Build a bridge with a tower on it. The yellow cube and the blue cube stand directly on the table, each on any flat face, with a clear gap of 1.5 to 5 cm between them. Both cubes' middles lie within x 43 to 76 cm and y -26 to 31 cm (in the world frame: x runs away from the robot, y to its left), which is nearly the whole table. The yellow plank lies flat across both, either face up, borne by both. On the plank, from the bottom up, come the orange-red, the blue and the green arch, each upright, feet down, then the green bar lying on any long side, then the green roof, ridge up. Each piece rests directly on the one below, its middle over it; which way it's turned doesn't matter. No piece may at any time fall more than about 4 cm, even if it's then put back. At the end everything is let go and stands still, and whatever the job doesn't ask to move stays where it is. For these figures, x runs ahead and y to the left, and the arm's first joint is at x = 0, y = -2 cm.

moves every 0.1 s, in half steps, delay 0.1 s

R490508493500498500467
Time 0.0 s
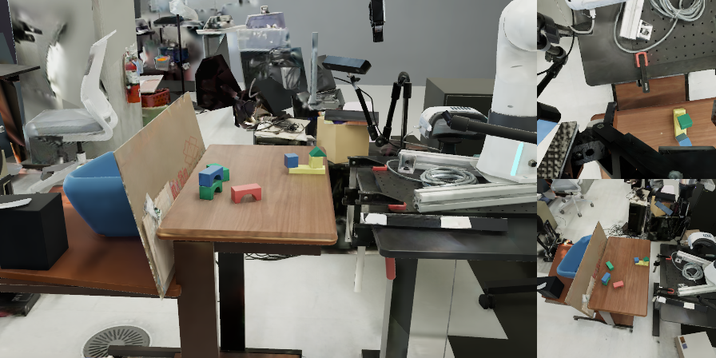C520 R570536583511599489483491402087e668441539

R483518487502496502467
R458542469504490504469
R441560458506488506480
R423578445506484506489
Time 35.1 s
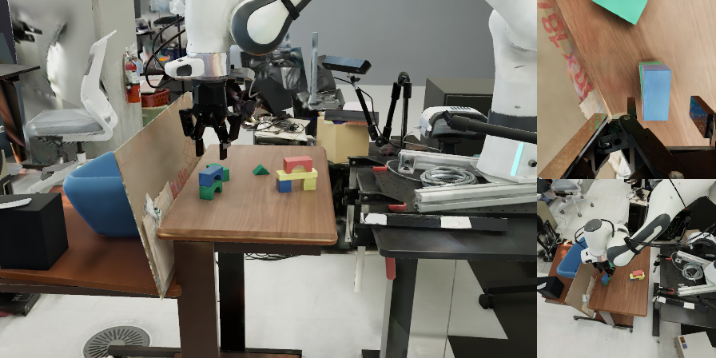C520 R469588518500600501591500460054e576470537

hold
hold
hold
hold
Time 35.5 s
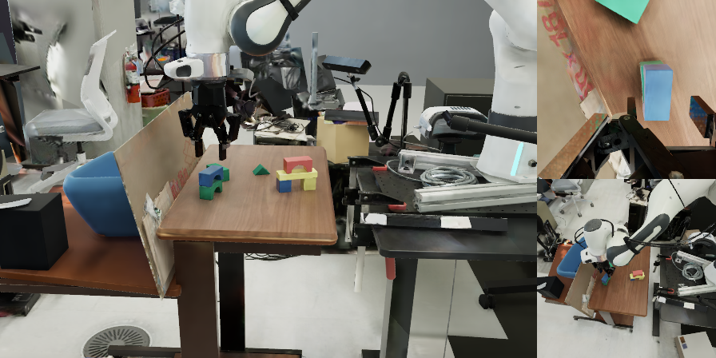C520 R469589518500600500592500460054e575471537

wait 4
R500512500
R500524498
R498542498
R498550498
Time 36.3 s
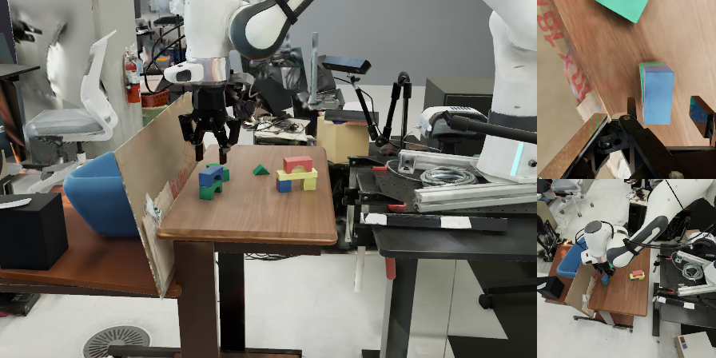C520 R469592518500600499592499460054e574472537

R498538500502502500460
R498522502502502500460
R498504502502500500460
R500500502502500500460
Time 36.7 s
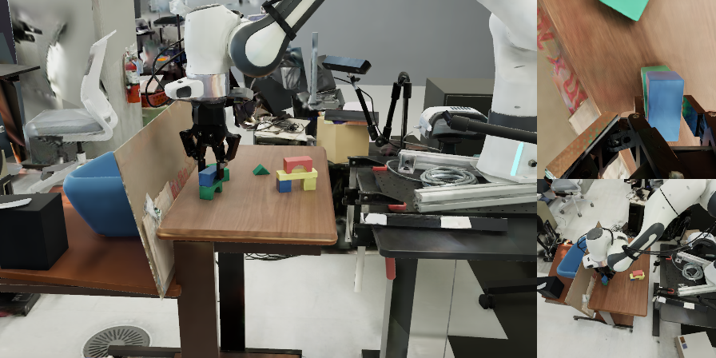C520 R469599518501600499591499459037e572476537

R500500502502500500468
R500500502502500500471
R500500502502500500471
R500488502502500500471
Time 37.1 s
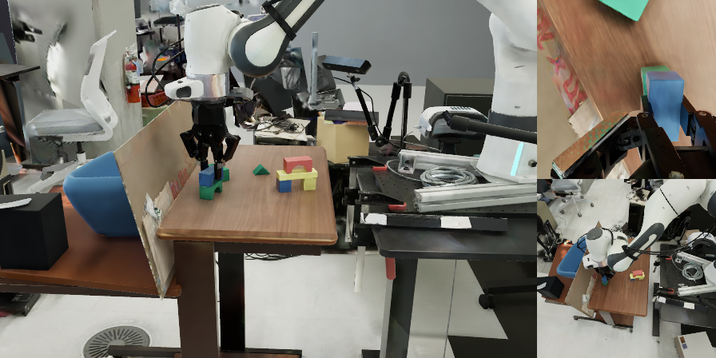C520 R469599518501600500592499460029e572475537

R500476500
R522456505500512500490
R544444509500524500490
R575450513500536500490
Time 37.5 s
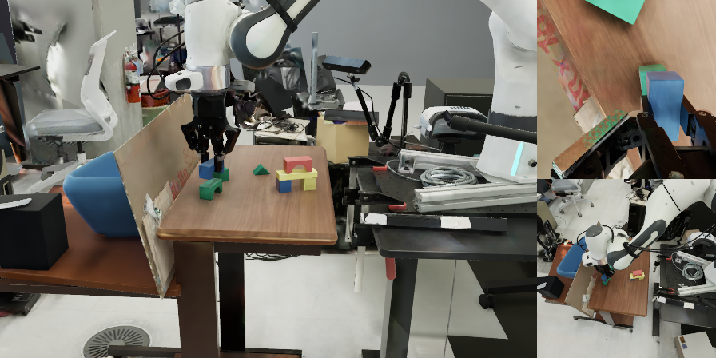C520 R471593518501600500589499454029e575471536

R587460514500544502490
R595474516500546502490
R595476516500546502490
R595480516500548500490
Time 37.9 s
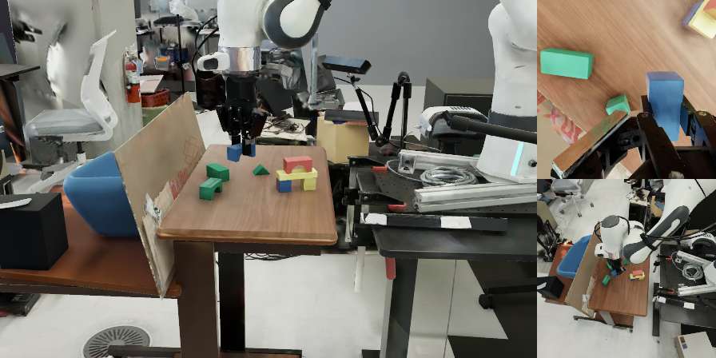C520 R488585521501600500570499428029e588457537

R595484514500548502490
R593490514500546502490
R591492516500546502490
R573502513500538500490
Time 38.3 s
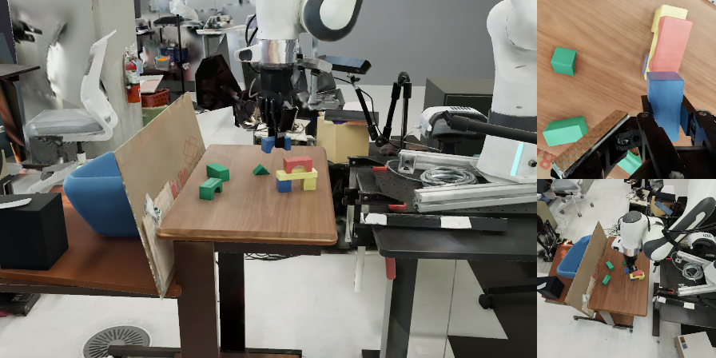C520 R507582525501600500540499408029e601447537

R557508510500528502490
R530518504500516502490
R512522501
R500512500
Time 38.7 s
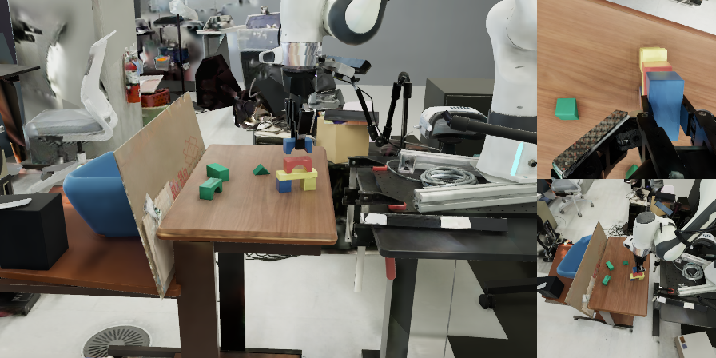C520 R517585526500600500523500403029e607444537

R498506500
hold
hold
hold
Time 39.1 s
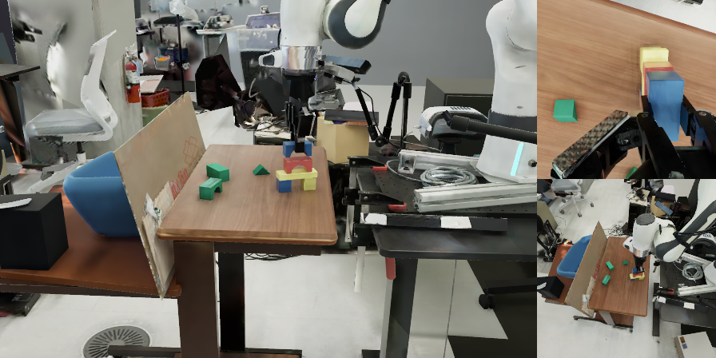C520 R517586526500600500523500403029e606445537

R502504500
R502508500
R502512500
R500512500
R500510500
R498508500
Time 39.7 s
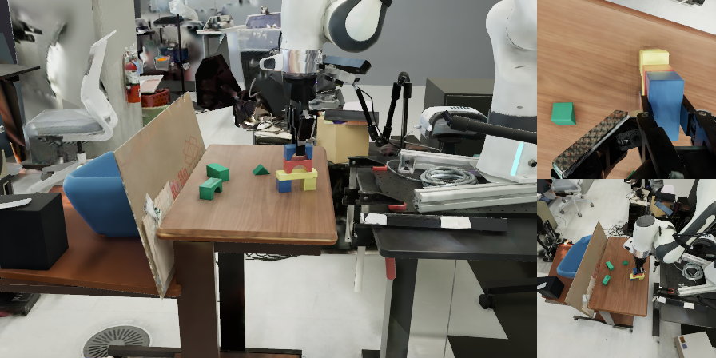C520 R517588526500600500523500403029e605445537

R498510502
R498512502
R500500500
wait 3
R500500500500500500525
R500500500500500500525
R500486500500500500525
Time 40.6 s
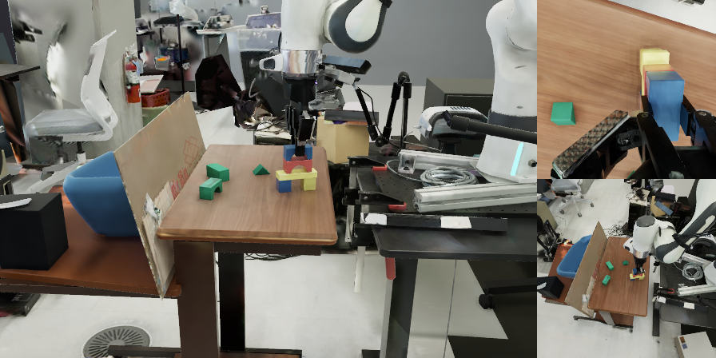C520 R517588526500600500523500403033e606445537

R500472500500500500518
R482446497500490500508
R466432494500478500500
R433456488500462498500
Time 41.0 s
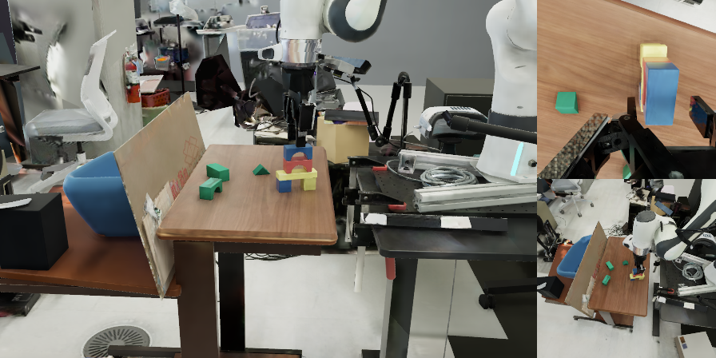C520 R515581526499600500528500404054e607444537

R415488484500450498500
R399524483500448498500
R401532484498448498500
R407534484498448498500
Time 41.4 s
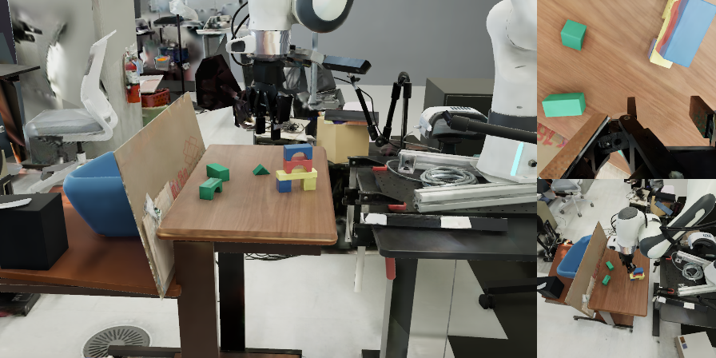C520 R498579523500600500560500420054e598450536

R407538482498450500500
R409548484500452500500
R413550482500452498500
R427546487500462498500
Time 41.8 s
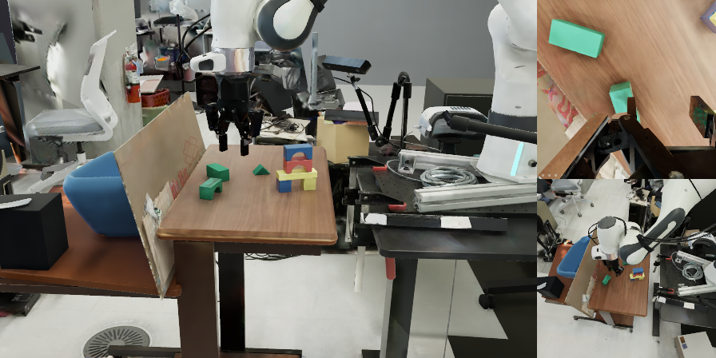C520 R480588519500600500585501448054e583462536

R441540490498470500500
R464528494498480500500
R480520495498490500500
R492508497
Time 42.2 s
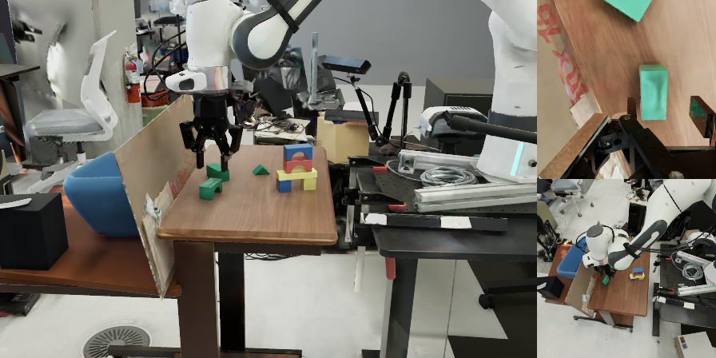C520 R469595518500600500594500465054e574473536

R496504500
hold
hold
hold
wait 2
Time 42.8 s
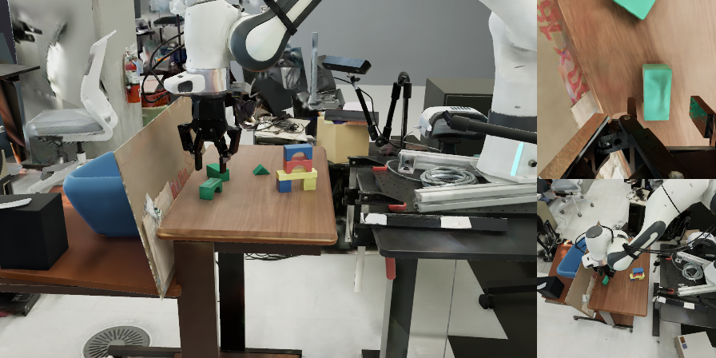C520 R469596518500600500594500466054e573474536

hold
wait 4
R500506500
R500514498
R500530498
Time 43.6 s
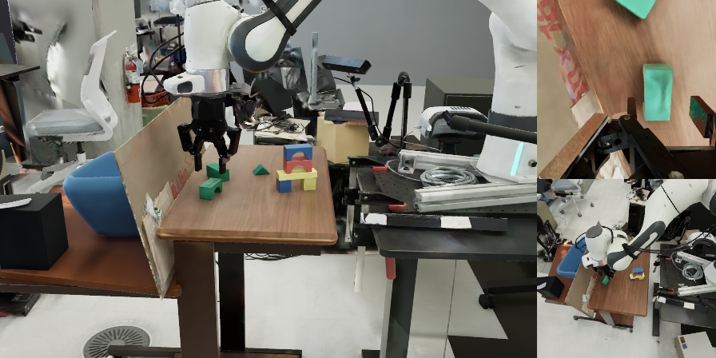C520 R469597517500600500594500466054e573475537

R500540500
R500540500
R498532502
R498518502502500500460
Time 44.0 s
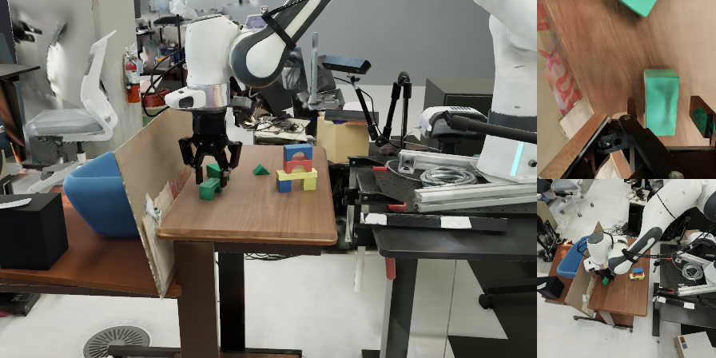C520 R469605517500600499594500467054e570478536

R498510502502500500460
R500504500502500500460
R500500500500502500460
R500500502500502500469
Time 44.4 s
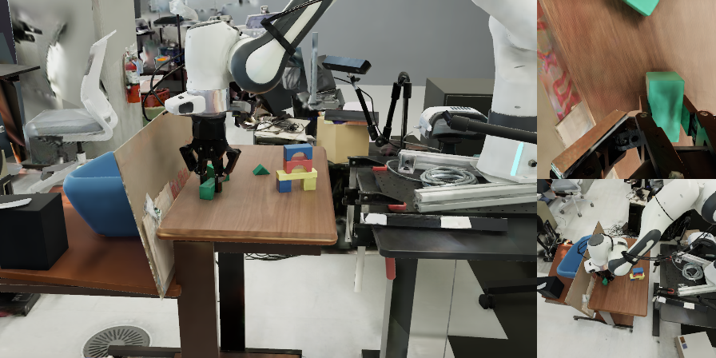C520 R469607517500600500594500467030e570480536

R500500502500500500471
R500500500500500500471
R500500500500500500471
hold
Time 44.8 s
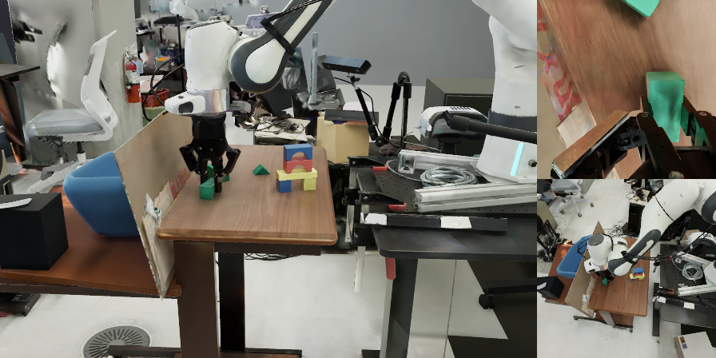C520 R469607517500600500594500467029e570480536

R500484500
R500468500
R518432503500510498490
R538408506500518498490
R565402512502532500490
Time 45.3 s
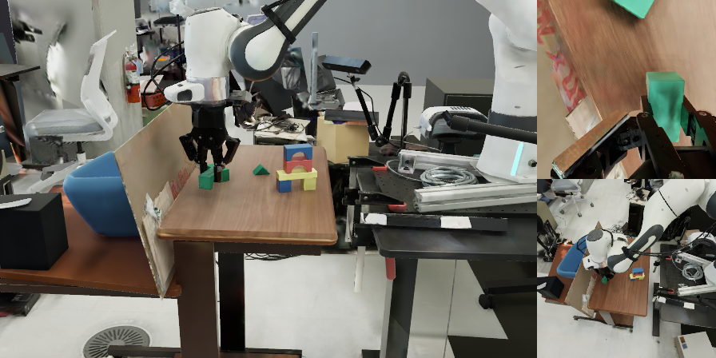C520 R470598518500600500592500462029e573474536

R583414515500542500490
R597436516500548500490
R595444516500552500490
R599456516502554500490
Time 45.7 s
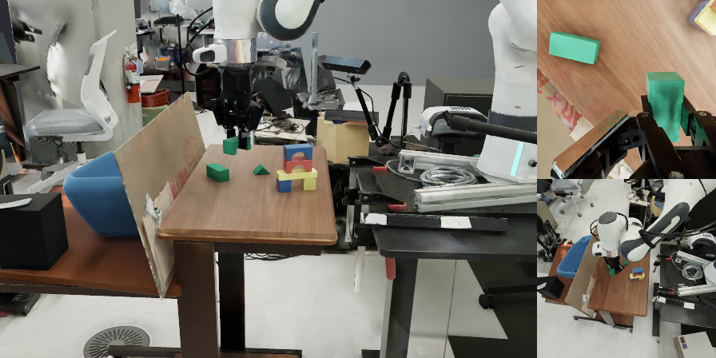C520 R486581521500600500575499434029e589456537

R599462516500554500490
R601474519500554502490
R599482518500554502490
R583504513502544500490
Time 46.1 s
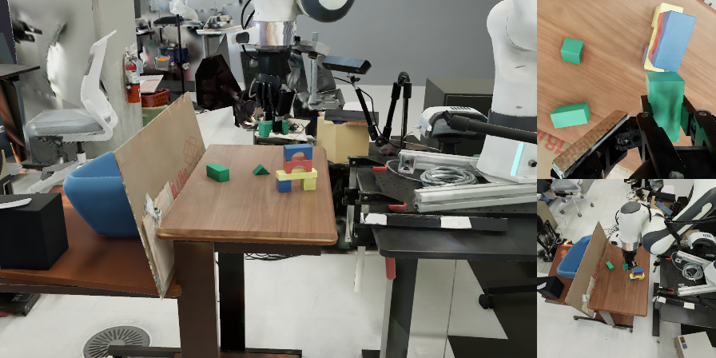C520 R506574525500600499542499409029e605445537

R568520508500534500490
R534530506500518500490
R512530503
R500514500
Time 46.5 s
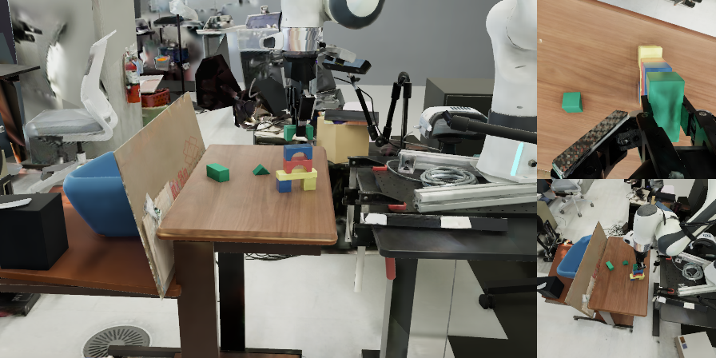C520 R517577526500600500523499403029e613442537

R498506500
hold
hold
hold
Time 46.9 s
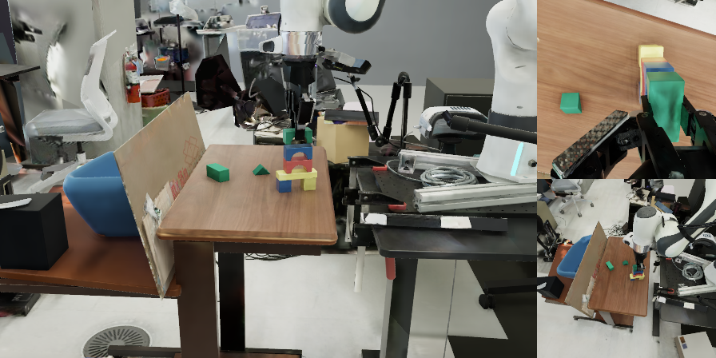C520 R517579526500600499523499403029e611442537

hold
R502504500
R500510500
R500512500
R496512500
R498510500
R498510500
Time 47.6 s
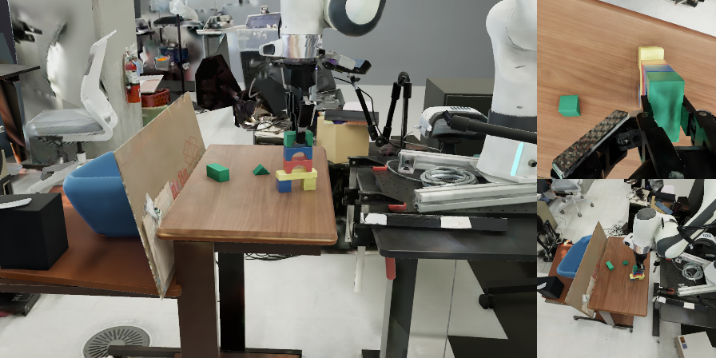C520 R517581526501600499523499403029e610443537

R498510500
R498514500
R500500500
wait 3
R500500500500500500525
R500500500500500500525
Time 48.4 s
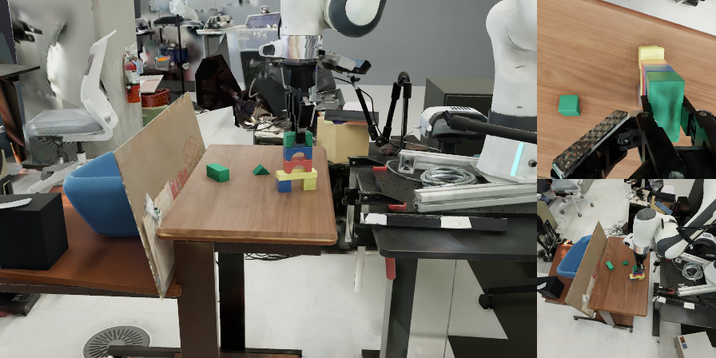C520 R517581526500600500523499403029e610443537

R500488500500500500525
R500474500500500500518
R486450505500510500508
R471436510500520500500
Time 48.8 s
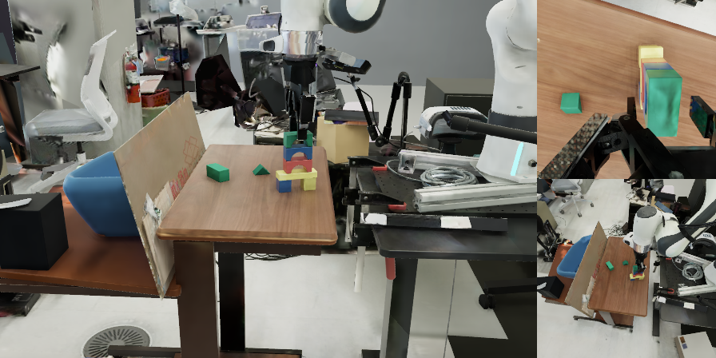C520 R516577526500600500522500402054e611442537

R444456522500538498500
R428486531500550498500
R414520532500554498500
R414530530500554500500
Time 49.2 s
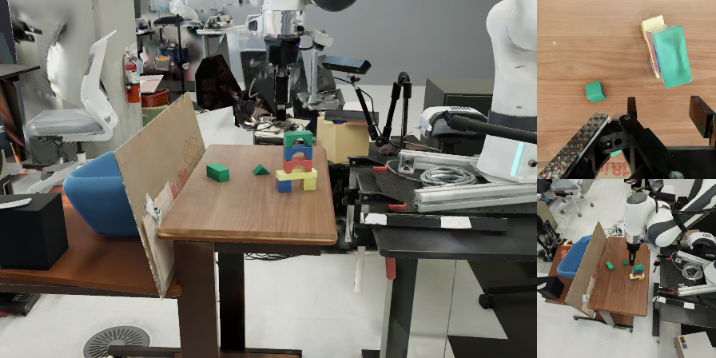C520 R505570532500600500492500400054e609444538

R420532527500552500500
R422536529500550500500
R422548527500550498500
R420552529500550500500
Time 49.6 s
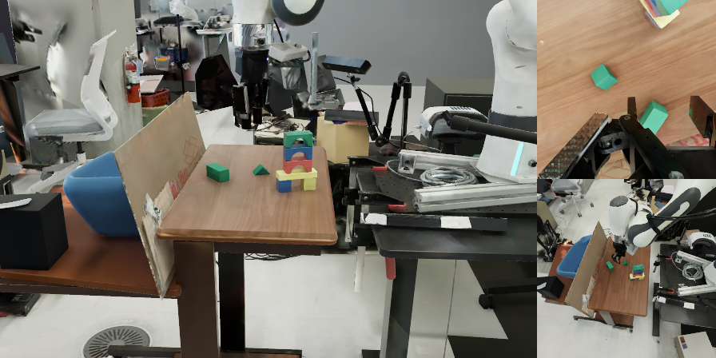C520 R489577538500600500454500411054e594452538

R424556527500548500500
R428558525500546500500
R445558518500534500500
R455554513500526500500
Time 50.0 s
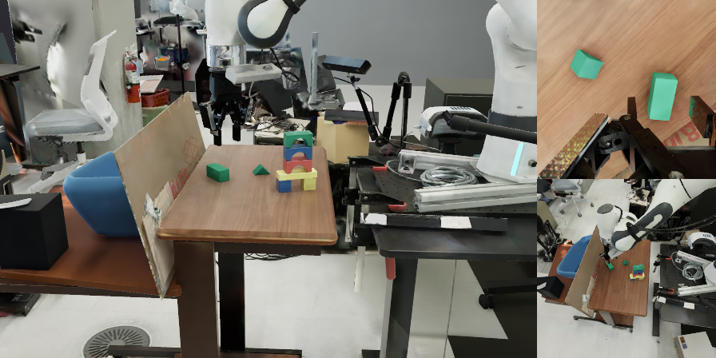C520 R475589544500600500426500432054e580464537

R476536506500516500500
R486526503
R496512500
R496504500
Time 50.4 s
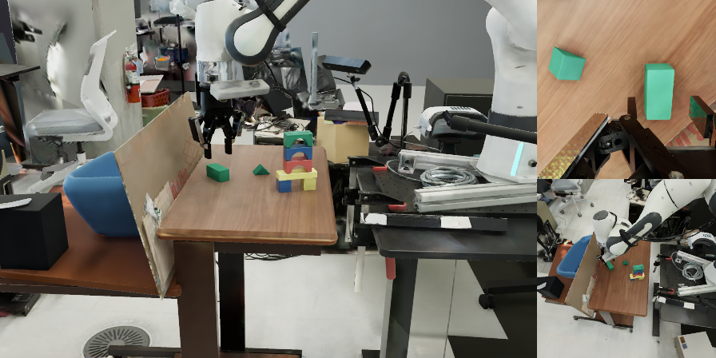C520 R471596545500600500420500439054e575471536

R496500502
hold
hold
hold
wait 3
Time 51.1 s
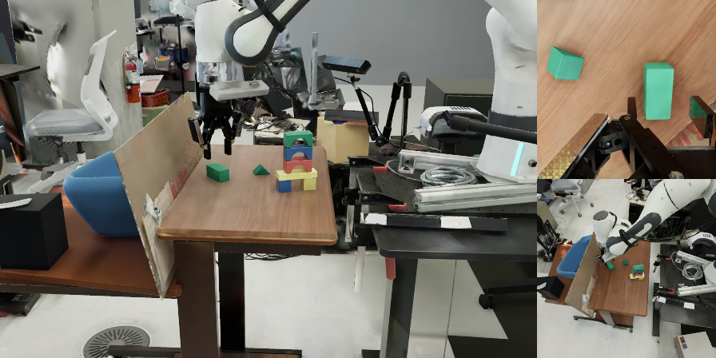C520 R470596545500600500420500440054e575472536

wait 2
R500514500
R500526498
R498542498
R498548498
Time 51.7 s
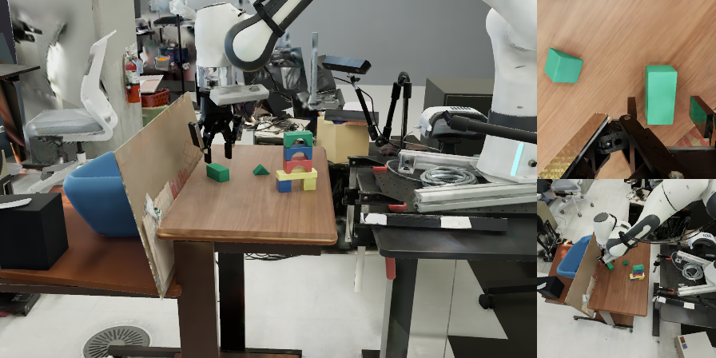C520 R471600545500600500420500440054e573474536

R498538500498500500460
R498524500498500500460
R496504500500500500460
R498500498500500500460
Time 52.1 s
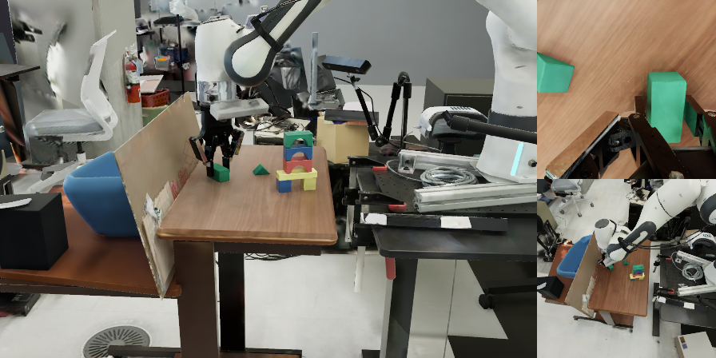C520 R470607545500600500420500440036e571478536

R500500498500500500469
R502500500500502500471
R500500500500502502471
R500500500500500502471
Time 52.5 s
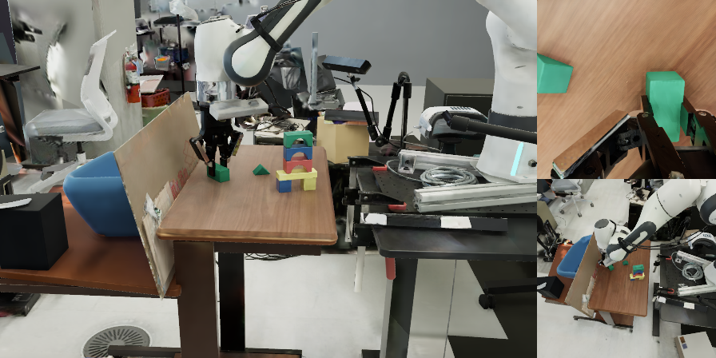C520 R470607545500600500420500440029e571478536

hold
hold
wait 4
R500484500
R500470500
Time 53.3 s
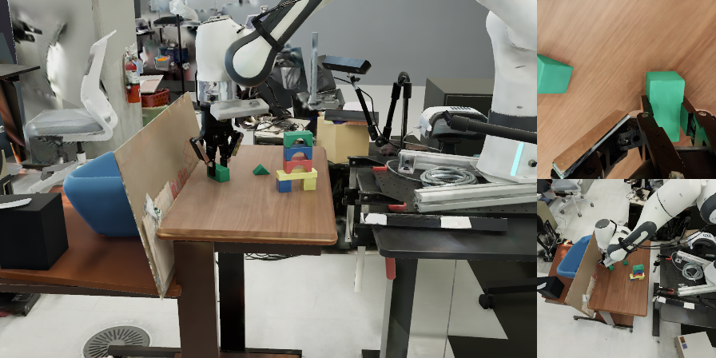C520 R470606545500600500420500440029e572476536

R506430498500496498490
R514404495500492498490
R535386488500478500490
R551390481500466500490
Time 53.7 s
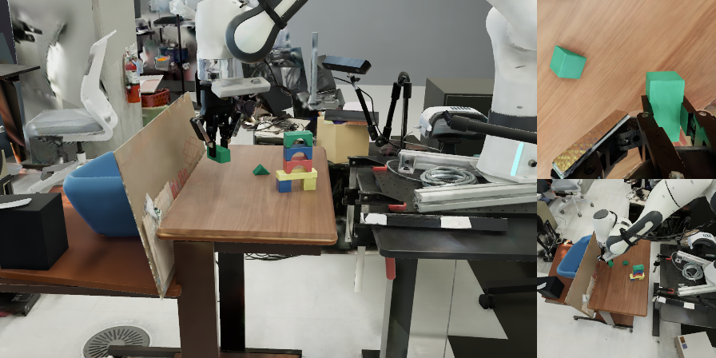C520 R472591544500600500424500435029e577469537

R570414474500458500490
R574428473500452500490
R582448471500448500490
R582456469500446500490
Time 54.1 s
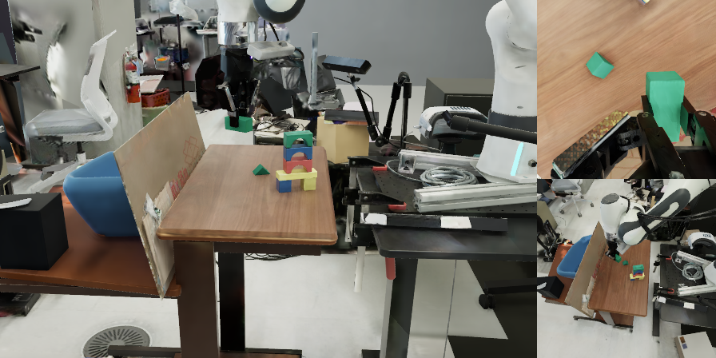C520 R486574539500600500449500414029e592453537

R584470467500444500490
R584478469500442500490
R584488469498442502490
R582494471498444502490
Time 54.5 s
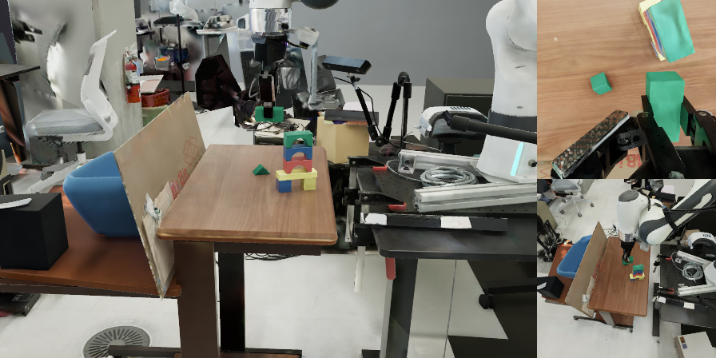C520 R501568532501600501485501401029e606445538

R568504474498454502490
R555512480500464500490
R527520490500480500490
R508524497500494500490
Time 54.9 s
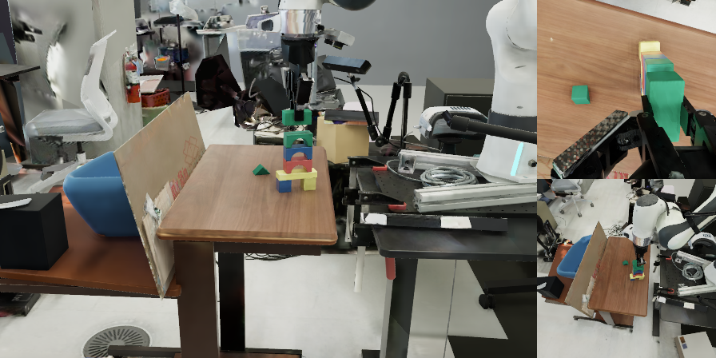C520 R517569527500600500522500402029e617440538

R496514500
R496506500
R496496500
R496496500
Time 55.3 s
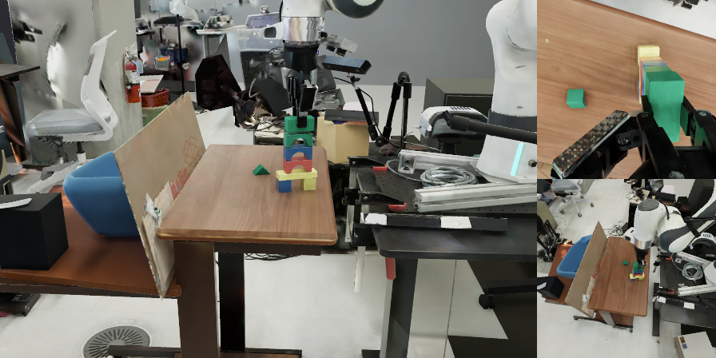C520 R517572526500600500523500403029e616440538

hold
hold
hold
hold
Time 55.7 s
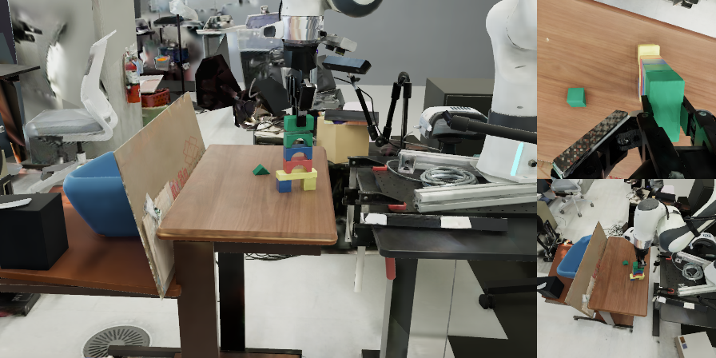C520 R517571526500600500523500403029e616441538

R500506500
R500510500
R498514500
R496512500
R498510500
R500510500
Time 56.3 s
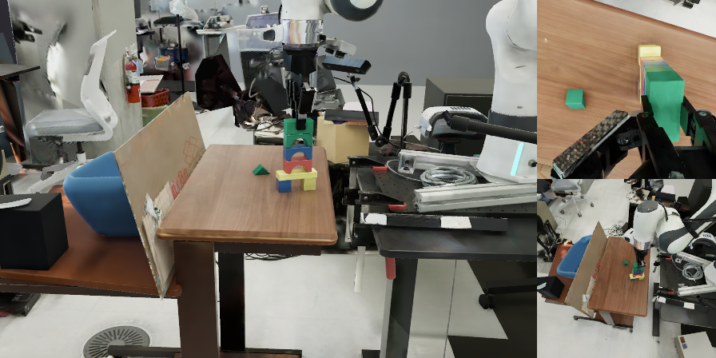C520 R517573526500600500523500403029e615441538

R500512500
R500514500
R500500500
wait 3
R500500500500500500525
R500500500500500500525
R500488500500500500525
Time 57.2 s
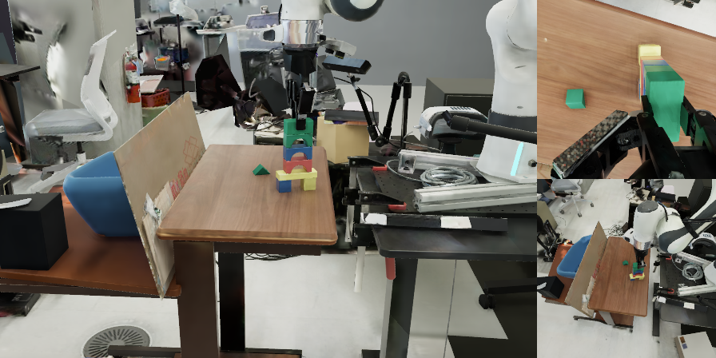C520 R517573526500600500523500403032e615441538

R500476500500500500518
R496442506500500500509
R493420510
R467430546
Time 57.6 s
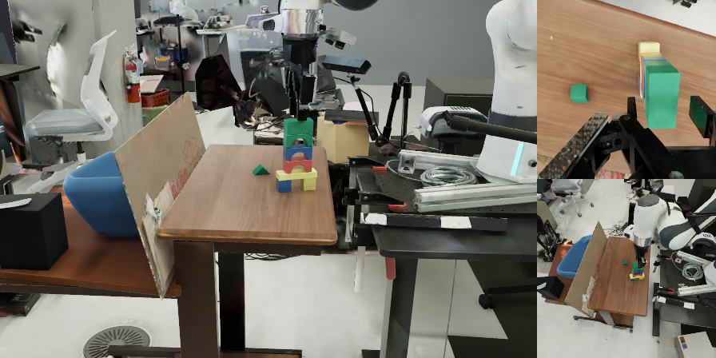C520 R516566527500600500523500403054e618440538

R445460579
R430526598
R432564586
R446596561
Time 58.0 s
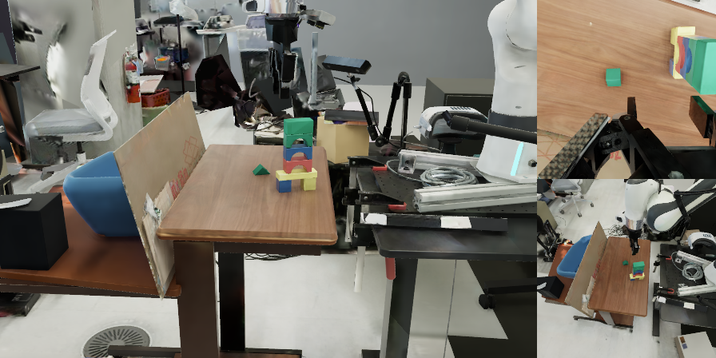C520 R506562543500600500523500403054e613442541

R452602555
R467608538
R472610528
R483594513
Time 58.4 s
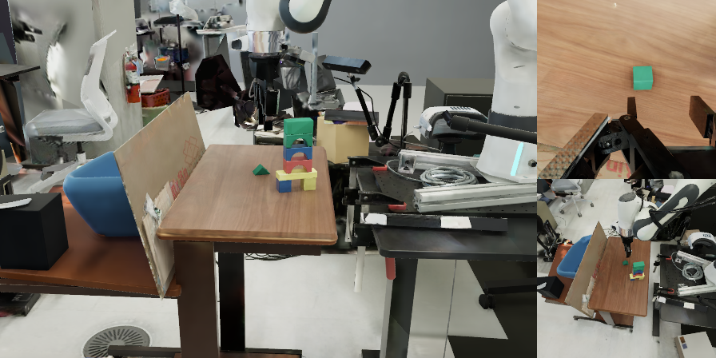C520 R498583553501600500523500403054e596450543

R488576507
R494546502
R496530500
R496512500
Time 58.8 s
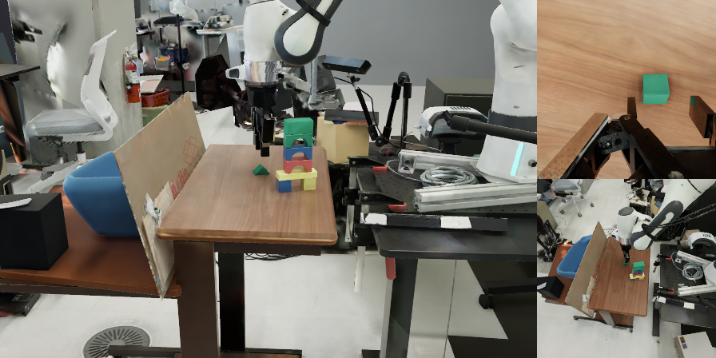C520 R497597555501600501523500403054e588457543

R496504498
hold
hold
hold
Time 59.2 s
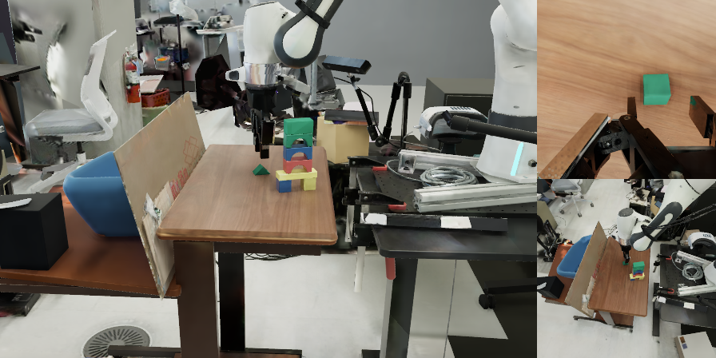C520 R497598555500600500523500403054e587458543

hold
hold
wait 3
R500512500
R500524500500498500500
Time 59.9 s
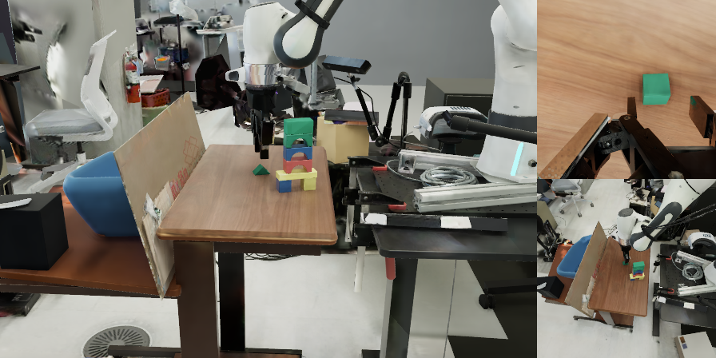C520 R496599555500600500523500403054e586458544

R500540500
R498546502
R498536502500500500460
R498522500500500500460
